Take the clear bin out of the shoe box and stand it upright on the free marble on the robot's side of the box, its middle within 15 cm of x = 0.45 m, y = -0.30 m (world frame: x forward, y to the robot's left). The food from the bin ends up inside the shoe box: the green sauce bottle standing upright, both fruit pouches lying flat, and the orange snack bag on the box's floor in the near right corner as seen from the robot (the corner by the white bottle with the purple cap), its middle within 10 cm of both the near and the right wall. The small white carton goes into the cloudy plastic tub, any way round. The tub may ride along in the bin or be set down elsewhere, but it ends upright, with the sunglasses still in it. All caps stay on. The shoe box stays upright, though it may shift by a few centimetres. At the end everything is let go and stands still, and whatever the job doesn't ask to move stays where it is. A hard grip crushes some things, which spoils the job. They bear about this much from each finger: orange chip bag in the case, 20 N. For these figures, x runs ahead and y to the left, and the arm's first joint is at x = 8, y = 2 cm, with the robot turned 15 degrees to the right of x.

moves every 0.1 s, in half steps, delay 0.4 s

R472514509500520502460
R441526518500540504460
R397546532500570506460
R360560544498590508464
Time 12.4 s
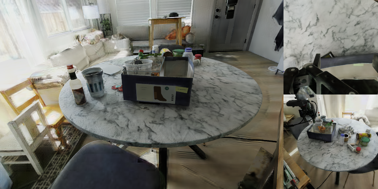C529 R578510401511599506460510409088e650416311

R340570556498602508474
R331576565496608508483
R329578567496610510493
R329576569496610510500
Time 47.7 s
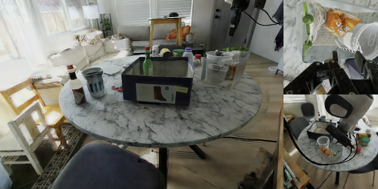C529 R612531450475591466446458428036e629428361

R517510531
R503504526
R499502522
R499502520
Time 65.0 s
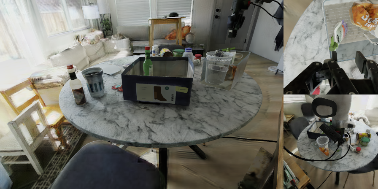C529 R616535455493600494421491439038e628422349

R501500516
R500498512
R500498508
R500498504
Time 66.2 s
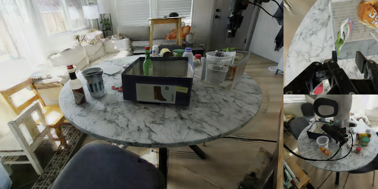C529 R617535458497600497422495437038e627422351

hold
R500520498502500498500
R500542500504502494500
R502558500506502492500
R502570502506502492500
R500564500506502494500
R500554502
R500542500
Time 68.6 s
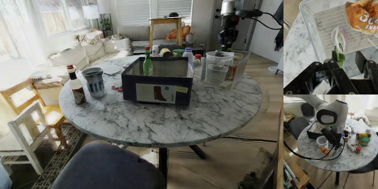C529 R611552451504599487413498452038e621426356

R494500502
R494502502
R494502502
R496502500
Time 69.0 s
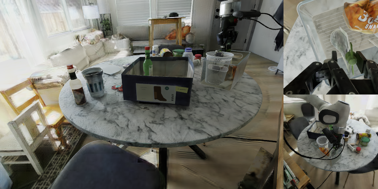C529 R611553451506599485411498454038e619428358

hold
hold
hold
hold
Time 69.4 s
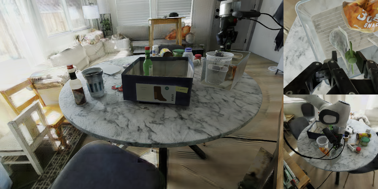C529 R610553451505599485410497456038e619428358

hold
R502500500500498500462
R500500500500498500462
R500500500500500500465
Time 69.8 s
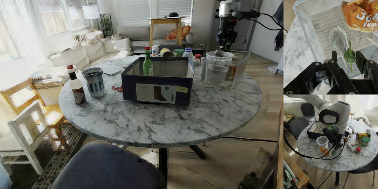C529 R610553451504599485410497456038e619428358

R500500500500500500475
R500500500500500500484
R500500500500500500484
R500500500500500500484
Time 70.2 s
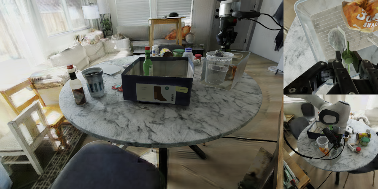C529 R610553451504599485411497455021e619428358

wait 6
R502468498
R504436496
R506400494498494508490
R508372490495490514490
R511348486489476536490
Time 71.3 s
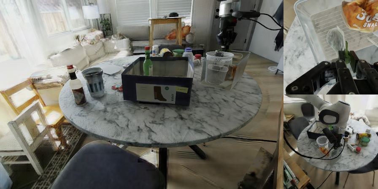C529 R610553451504599484411497455016e619428358

R511338484482466553490
R510338488479462563490
R512344494479460565490
R508378498484466553490
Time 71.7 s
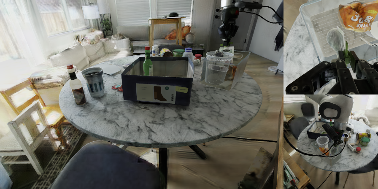C529 R610542451501598481412491452016e622426356

R502410504488474540490
R498456510493484522490
R496488512496490510490
R496504512498496502490
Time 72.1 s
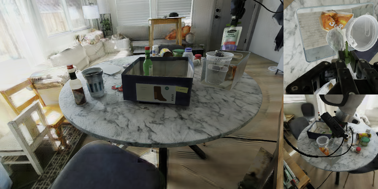C529 R611520448478593470427463442016e628424354

R500506510
R502502508
R504496506
R504496504
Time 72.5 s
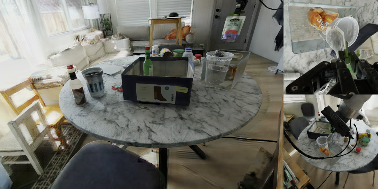C529 R611509448466586462442449436016e630425357

R502496502
hold
hold
hold
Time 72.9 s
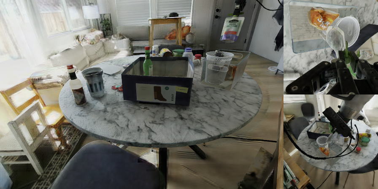C529 R611509449466586462442449436016e630426359

hold
hold
hold
hold
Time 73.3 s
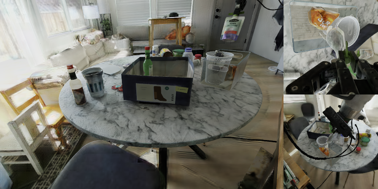C529 R611509449466586462442449436016e630426359

R469504483496496502490
R439506466494490504490
R388512438488482506490
R351516416486476507490
R328520399484474509490
R322520391484472509490
R326520389484472509490
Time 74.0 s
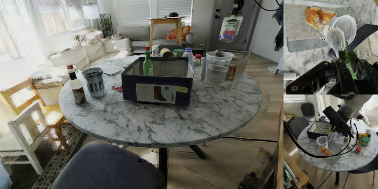C529 R606509447466585459445447436016e629426359

R330518389482472509490
R334520393482472509490
R334524397482472509490
R350548408480474511490
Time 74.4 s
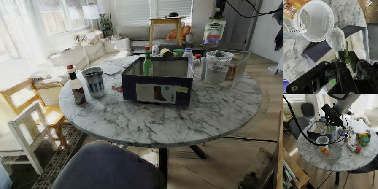C529 R580511434469579447457439434016e623427357

R363568420480476511490
R404606442478484509490
R437634461478490509490
R469646483480496509490
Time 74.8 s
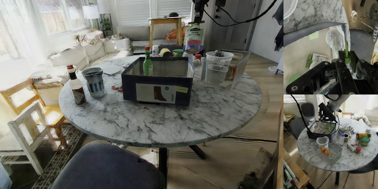C529 R552514416473572436471430434016e616429358

R484648495482498509490
R492620502488498508490
R494592506492498508490
R492566508498498506490
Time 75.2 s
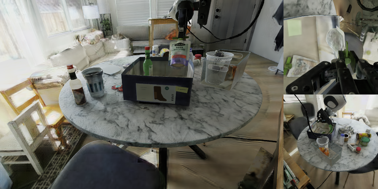C529 R537525406476563426478422441016e608435362

R492552508502500506490
R492548506506500504490
R494548504506498504490
R496536504504498504490
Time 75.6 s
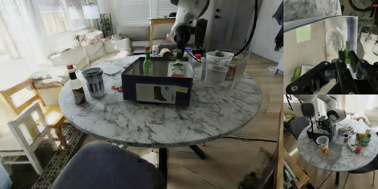C529 R537546404475554420480416449016e602445371

R498524504
R498514504
R498508504
R498506504
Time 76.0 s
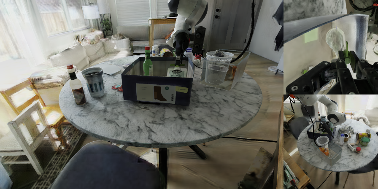C529 R536553404475554419481416450016e601449373

R498506502
R498504500
hold
hold
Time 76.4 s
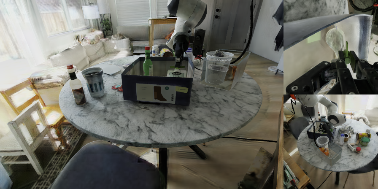C529 R536555404475554419482416450016e600451374

hold
hold
hold
hold
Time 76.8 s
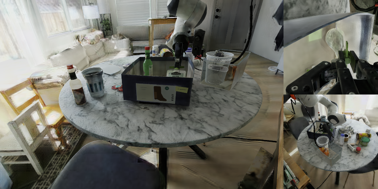C529 R535555405474554420483416449016e600451374

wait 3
R502502498500500498532
R502500498500500498532
R502500500502500498531
R502500500502500500522
R502500500502500500513
hold
hold
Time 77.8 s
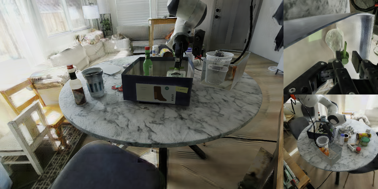C529 R535556405474554420483416449030e600451374

hold
hold
hold
hold
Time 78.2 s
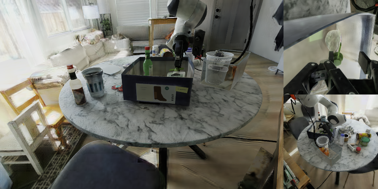C529 R535556405474554420483416448048e600451374

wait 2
R502516500514500495500
R502534500526500489500
R504552498541500484500
R508560494549496480500
R512562492553496478500
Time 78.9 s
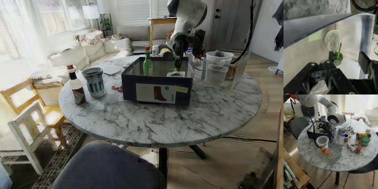C529 R535556405474555421483417448048e600450373

R514560491555496478500
R518546497545498480500
R522534503537500483500
R525514521523502487500
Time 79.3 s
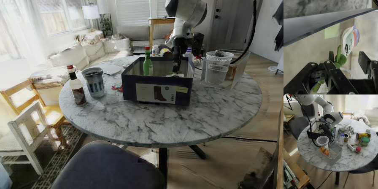C529 R534564406477571434478430432048e598445367

R529500537512502490500
R526460541510502490500
R520428539514502491500
R511374528523500487500
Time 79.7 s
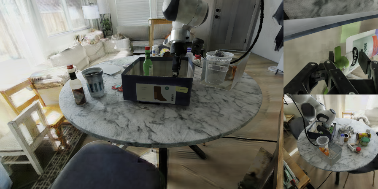C529 R534572406483586452475449418048e597440359

R507332518529500485500
R518306507531502485500
R534298499531502485500
R590344492523506487500
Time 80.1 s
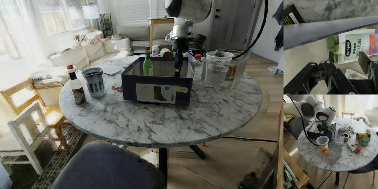C529 R537567411485590459473456414048e599436356

R639394490517512487500
R665454491525532479500
R669492491535552473500
R653508488541560472500
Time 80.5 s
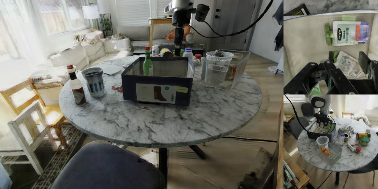C529 R538540415490596474472472408048e610425345

R639510484543560474500
R609504488537548479500
R584498495531538485500
R550494502522526491500
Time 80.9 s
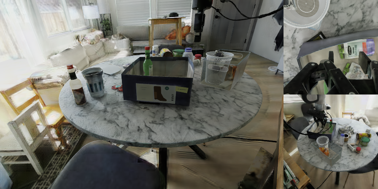C529 R561531415497599488455488411048e627418334

R528492511514516495500
R513490515510510496500
R507490520508506496500
R505490522506504494500
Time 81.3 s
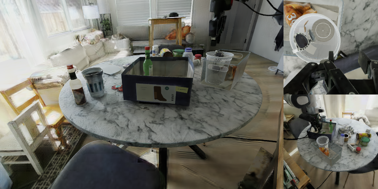C529 R577534412506600504436507423048e639415326

R505490522506504494500
R503490518504504496500
R499492516
R498494512
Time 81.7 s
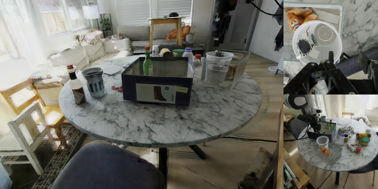C529 R579534411507600507433509426048e642415323

R498498508
R500502504
R500504502
R502504500
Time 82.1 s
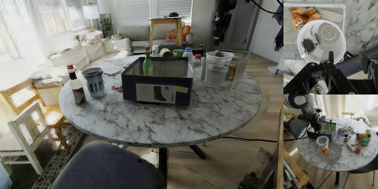C529 R579533413508599509432512428048e642415323

hold
hold
hold
hold
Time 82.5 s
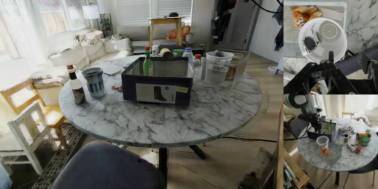C529 R579532413508599509432512428048e641415323

hold
hold
R498524496
R498548496
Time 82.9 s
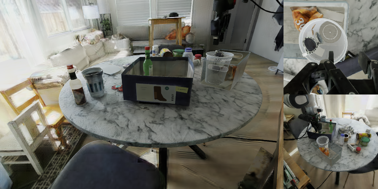C529 R579533414509599509432512428048e640415324

R498566494
R496580494
R496576496
R498568498
R498558500
R500552500
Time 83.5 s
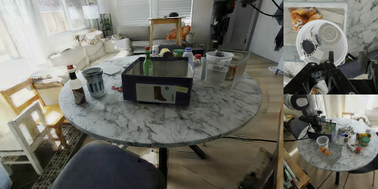C529 R579537413510599508432513428048e638415326

R500536500
R502522498
R500510500504500504500
R500504498504500504500
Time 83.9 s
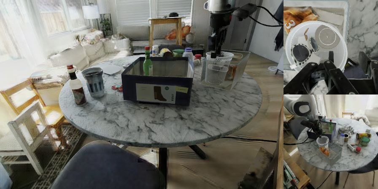C529 R579547413511599507433513427048e633416330

R500504498504502504500
R502504498504502504500
R502504498
R504502498
